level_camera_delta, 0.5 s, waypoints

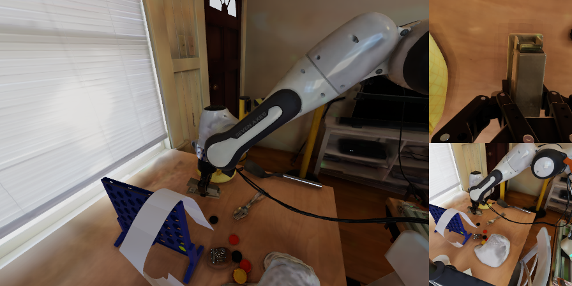R -65 480 504, -17 98 3, -25 -2 -97, 37. Camera 532, -3 47 88, 100 5 0

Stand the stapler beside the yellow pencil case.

R493537507502504499463
